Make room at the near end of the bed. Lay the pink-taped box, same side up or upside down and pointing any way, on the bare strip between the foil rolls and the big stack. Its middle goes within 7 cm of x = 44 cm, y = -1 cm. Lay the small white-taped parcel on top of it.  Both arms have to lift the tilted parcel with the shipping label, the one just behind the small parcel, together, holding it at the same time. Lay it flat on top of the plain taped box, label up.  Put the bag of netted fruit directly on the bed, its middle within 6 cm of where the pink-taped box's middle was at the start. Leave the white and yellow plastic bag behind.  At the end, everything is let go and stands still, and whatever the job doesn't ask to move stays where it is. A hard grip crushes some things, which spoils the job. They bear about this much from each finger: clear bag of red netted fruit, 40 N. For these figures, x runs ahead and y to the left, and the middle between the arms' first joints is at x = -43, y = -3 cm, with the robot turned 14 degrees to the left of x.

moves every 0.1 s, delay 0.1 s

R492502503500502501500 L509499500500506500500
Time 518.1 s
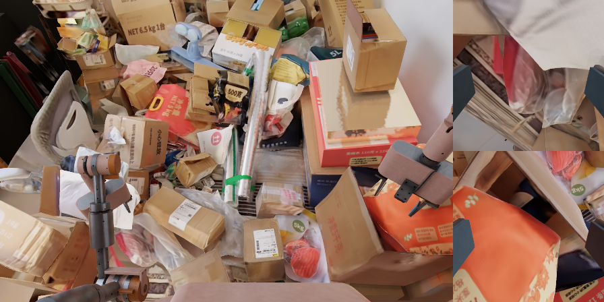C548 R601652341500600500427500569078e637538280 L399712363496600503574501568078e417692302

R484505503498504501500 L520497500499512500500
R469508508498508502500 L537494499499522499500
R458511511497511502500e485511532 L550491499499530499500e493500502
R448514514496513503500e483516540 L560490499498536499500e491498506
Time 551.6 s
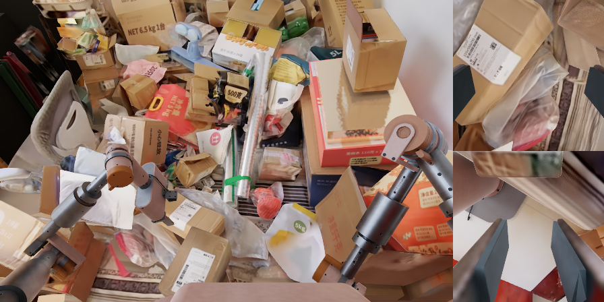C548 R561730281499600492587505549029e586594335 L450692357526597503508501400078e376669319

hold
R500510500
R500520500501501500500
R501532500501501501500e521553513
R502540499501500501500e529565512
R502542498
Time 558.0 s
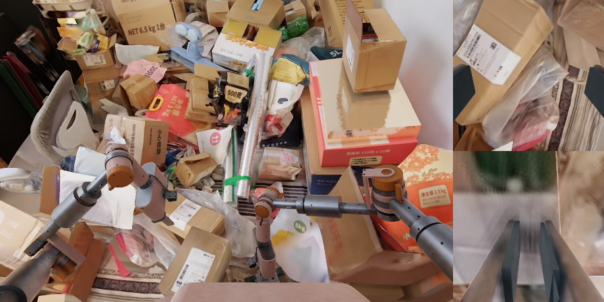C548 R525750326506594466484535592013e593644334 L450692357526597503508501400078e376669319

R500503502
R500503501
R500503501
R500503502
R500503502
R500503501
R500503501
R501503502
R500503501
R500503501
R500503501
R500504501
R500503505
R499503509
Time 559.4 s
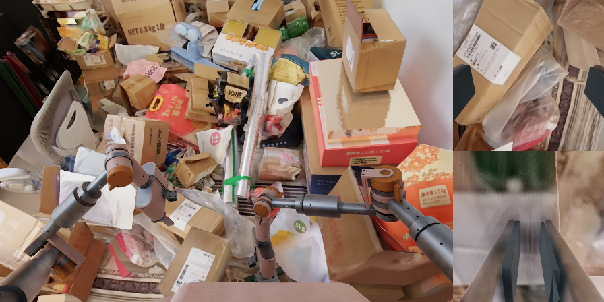C548 R525750326506594465484535592013e592644334 L450692357526597503508501400078e376669319

R499504511
R499504511
R499504512
R499505512e497510496
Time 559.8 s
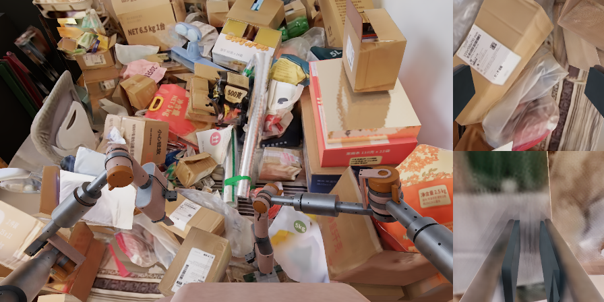C548 R524751330505594466484535593013e590645334 L450692357526597503508501400078e376669319

R499507512e497512495
R498508511
R499509510
R500510509
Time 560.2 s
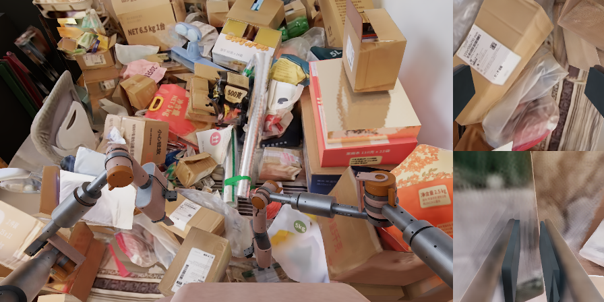C548 R523754336505594467484533593013e588648332 L450692357526597503508501400078e376669319

R500508505
R500504505
R499500508e497506497
R499499509e497506497
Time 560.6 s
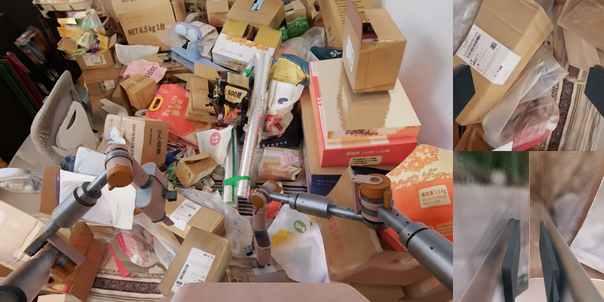C548 R524756339506594467484533593013e586650331 L450692357526597503508501400078e376669319

R497499506
R498496508
R498492509
R498491511
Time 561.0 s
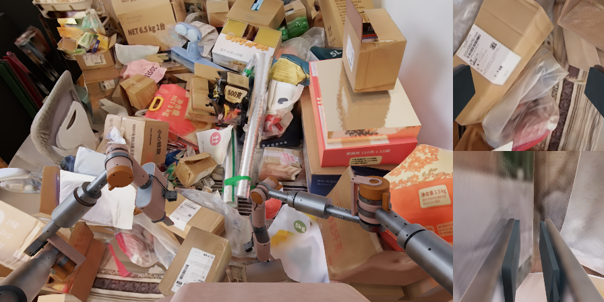C548 R523755342506594467485534593013e584651331 L450692357526597503508501400078e376669319

R498494508
R499492505
R499488504e504500501
R499488504e504501501
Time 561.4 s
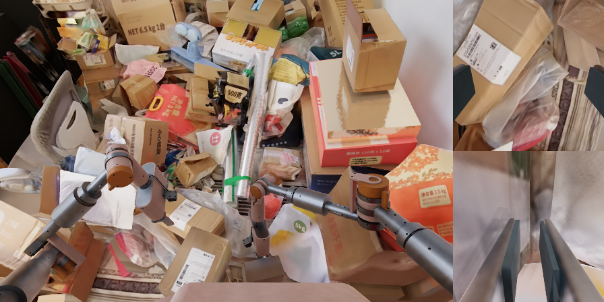C548 R523751345506594467484534593013e583649331 L450692357526597503508501400078e376669319

R499494502
hold
hold
hold
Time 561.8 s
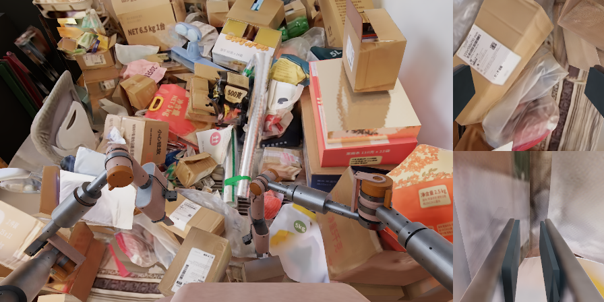C548 R522749345506594467484534593013e586648332 L450692357526597503508501400078e376669319

hold
R500492500504500500500
R502484500507501501500
R502472498512500502540
R502464495517501501540
R494470481516500501540
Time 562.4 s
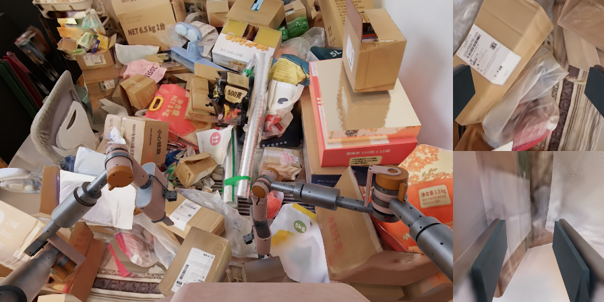C548 R523739344504598482489518598053e592643335 L450692357526597503508501400078e376669319

R488480470513499501526
R485489465509499501512e495496501
R484494465508498501500e489502499
R487496473506499501500
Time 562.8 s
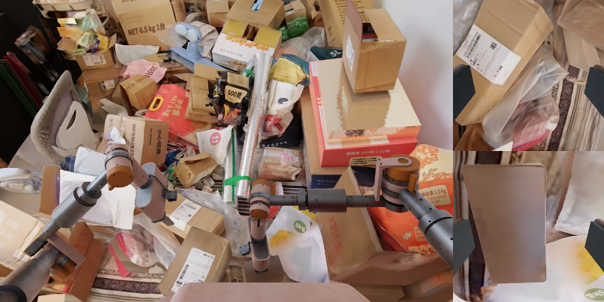C548 R518734333503600497489504599078e594637336 L450692357526597503508501400078e376669319

R491498479503498500500
R495499490
R499500497
hold
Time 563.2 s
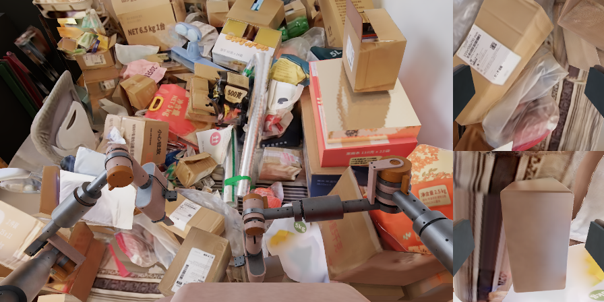C548 R514733327503600501488500599078e591638336 L450692357526597503508501400078e376669319

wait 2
R500507502
R499514503499501499500
R499518504
R499519503499500499500
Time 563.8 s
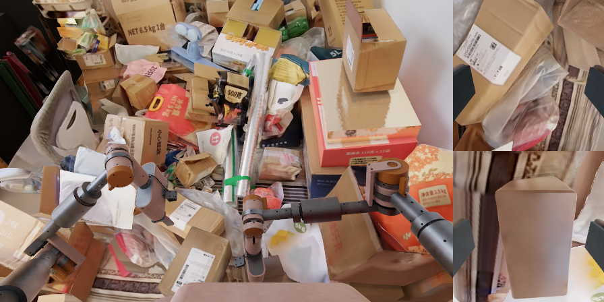C548 R514737328504600500489500599078e590640335 L450692357526597503508501400078e376669319

R500517502e499519494
R501516500e501520494
R500516499
R501516499
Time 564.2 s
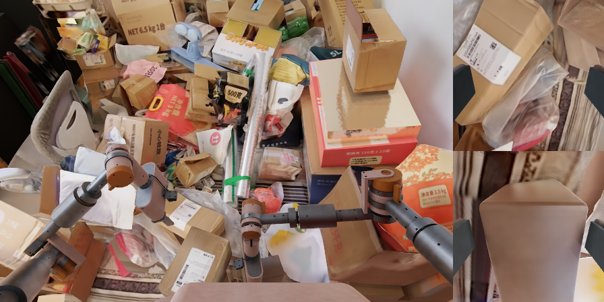C548 R514744328504600500488501599078e590646333 L450692357526597503508501400078e376669319

R501514499
R501512499
R500507500e501511496
R500502500e501508497
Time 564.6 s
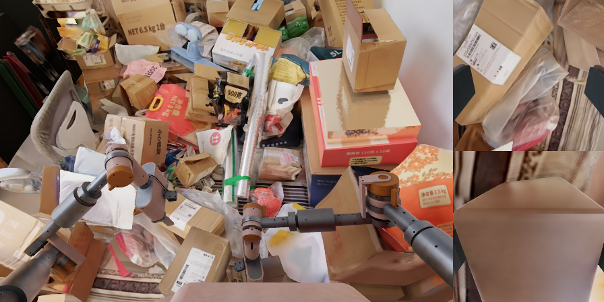C548 R515749328505600500488501599078e590649332 L450692357526597503508501400078e376669319

hold
hold
hold
hold
R500500500500500500460
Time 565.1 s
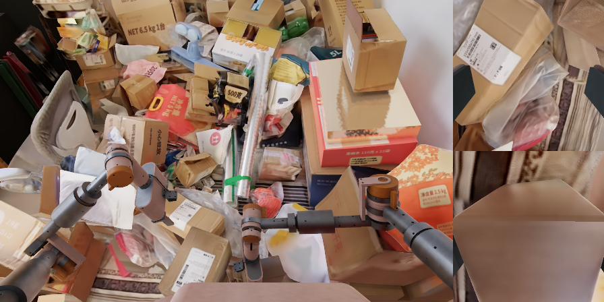C548 R514749328504600500488501599078e590651332 L450692357526597503508501400078e376669319

R500500500500500500460
R500500500500500500460
R500500500500500500460
R500500500500500500460
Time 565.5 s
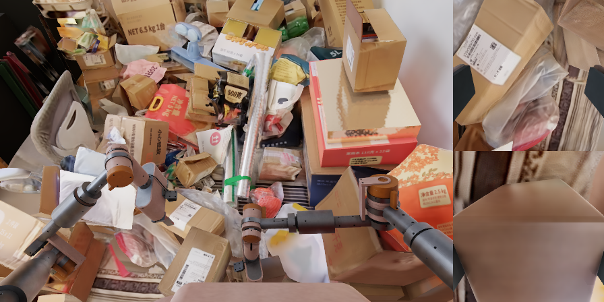C548 R514749328505600500488501599068e590650332 L450692357526597503508501400078e376669319

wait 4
R501491501
R503483503
R504473506
R504468508
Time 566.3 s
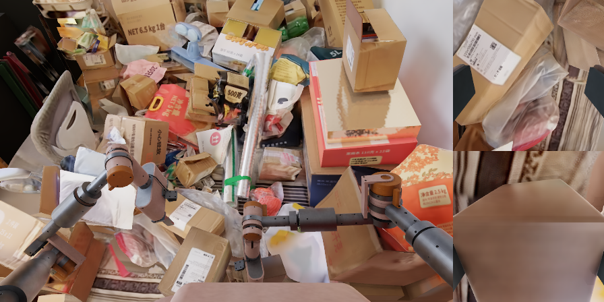C548 R515745328505600499488501599068e591648333 L450692357526597503508501400078e376669319

R505458514
R507449518
R508447525501501500490
R509449529502502500490
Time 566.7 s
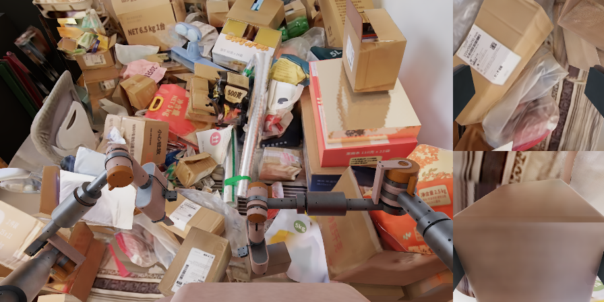C548 R518725335505600499488502599068e596637336 L450692357526597503508501400078e376669319

R511457542505506501490
R512465552507508502490
R514477561509511503490
R514487566511513503490
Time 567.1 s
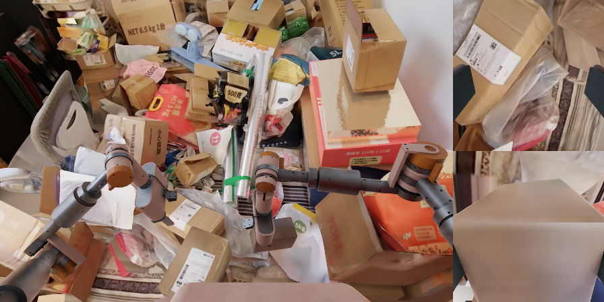C548 R522711351503600506497494600068e601627338 L450692357526597503508501400078e376669319

R515492568511513503490
R514492567511513503490
R515492568511513503490
R514492567510513503490
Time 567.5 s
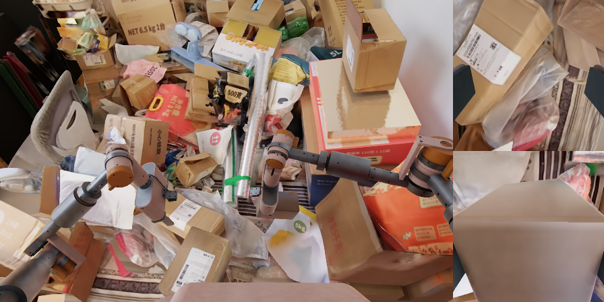C548 R528708378502598521515479597068e605624338 L450692357526597503508501400078e376669319

R514492567510513502490
R514493567511513502490
R512495565514511502490
R512498563516508502490
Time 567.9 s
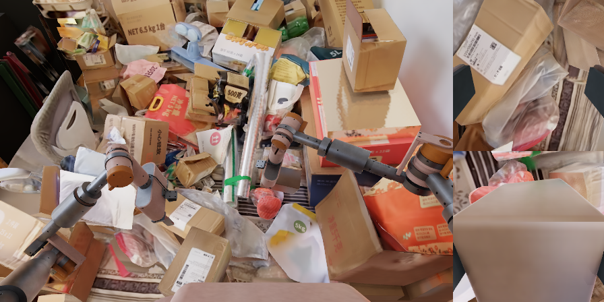C548 R536705410504592539535462586068e602623338 L450692357526597503508501400078e376669319

R511503560520504500490
R510507558522502499490e490505499
R508511547524500497490e492509499
R507512540526499497490
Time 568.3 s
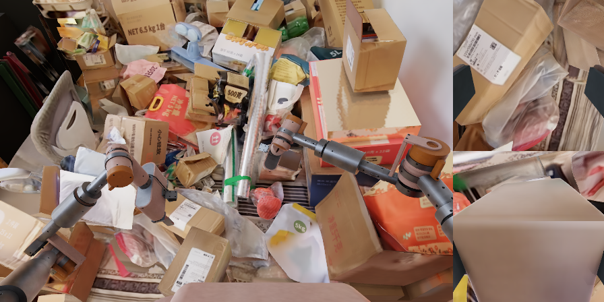C548 R539706431506578562540441570068e599625338 L450692357526597503508501400078e376669319

R505514528526498496490
R504516520526499496490
R503516514524499496490
R501516511522498495490
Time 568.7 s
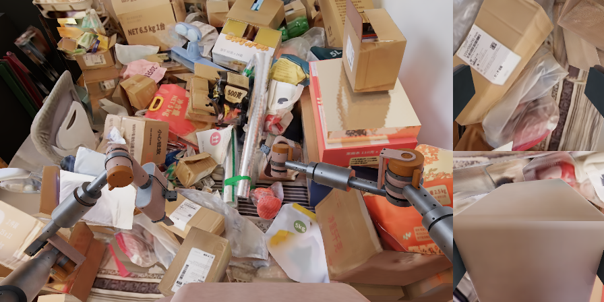C548 R542710443509549586538418543068e595634337 L450692357526597503508501400078e376669319

R500515506516498496490
R500515502511499497490
R500515501509500498490e488529489
R500514500508500498490e488529487
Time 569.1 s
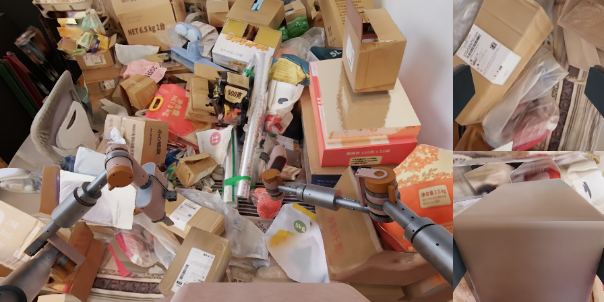C548 R542717446509527596534409523068e587647333 L450692357526597503508501400078e376669319

R500514499506500499490
R499513499505500499490
R499507500503500499490
R499502500
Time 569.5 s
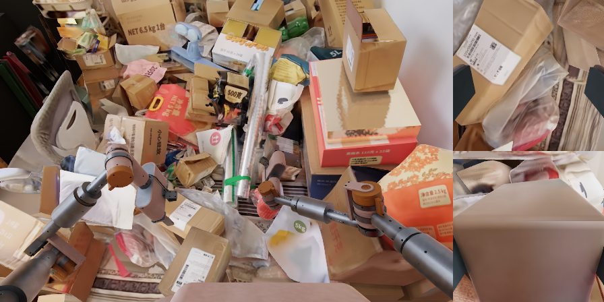C548 R542721446510521597533407516068e583654329 L450692357526597503508501400078e376669319

hold
hold
hold
R500500500500500500514
R500500500500500500511
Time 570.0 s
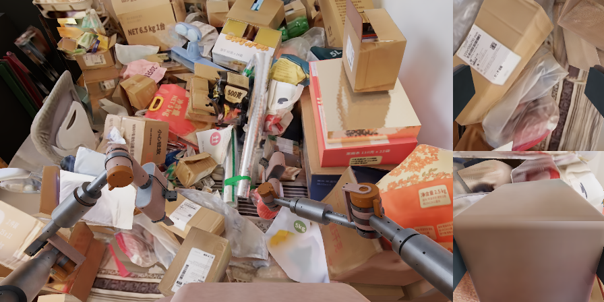C548 R542721445510520597532407516071e582655329 L450692357526597503508501400078e376669319

R500500500500500500507
hold
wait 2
R500498490498500501500
R499496481495500501500
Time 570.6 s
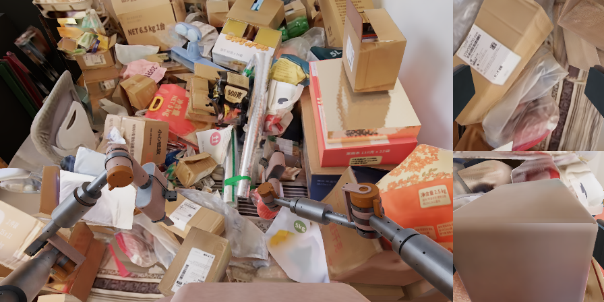C548 R542721445509521597533407517080e584654329 L450692357526597503508501400078e376669319

R497491477486500501500
R497486476478500502500
R496479480472500504500e535459516
R497477484468501505500e525459512
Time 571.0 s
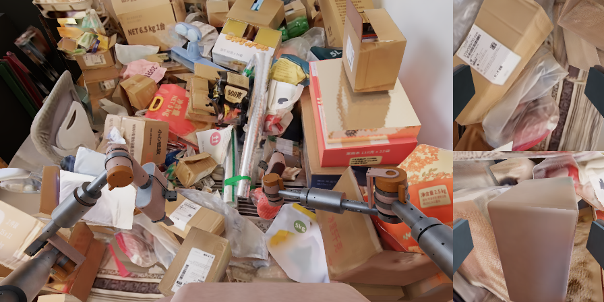C548 R540719435509544589532414539080e595644334 L450692357526597503508501400078e376669319

R497475487468502506500
R495475487469502505500
R496481490476502504500
R497486493483502504500
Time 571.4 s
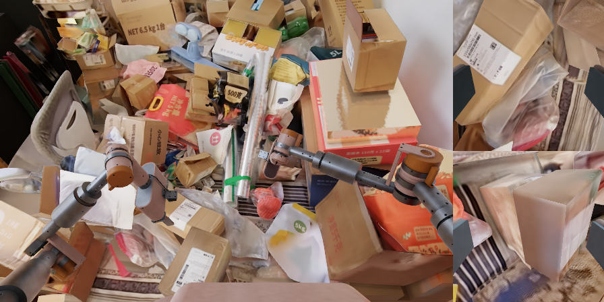C548 R539711429507579561536441572080e600631338 L450692357526597503508501400078e376669319

R497493496491501502500
R499497500
hold
hold
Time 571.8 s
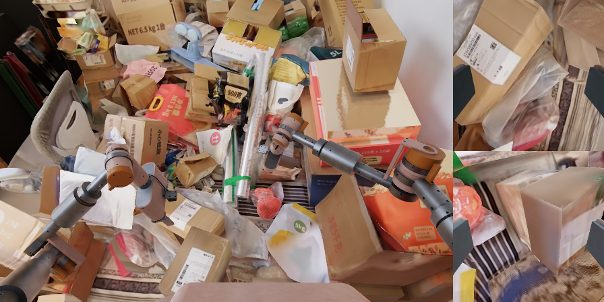C548 R539709427506585552539450578080e597628338 L450692357526597503508501400078e376669319

hold
hold
hold
hold
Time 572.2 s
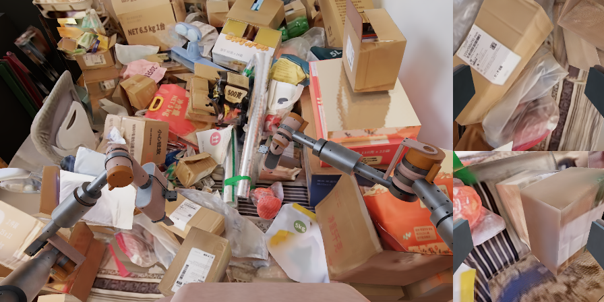C548 R539708427506585552539450578080e597628338 L450692357526597503508501400078e376669319

hold
hold
hold
hold
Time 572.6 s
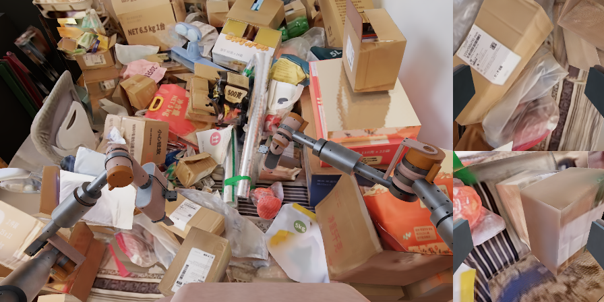C548 R539708427506585552539450578080e597628338 L450692357526597503508501400078e376669319

hold
hold
hold
hold
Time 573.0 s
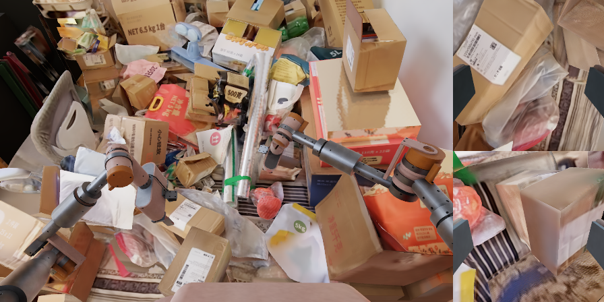C548 R539708427506585552539450578080e597628338 L450692357526597503508501400078e376669319

done
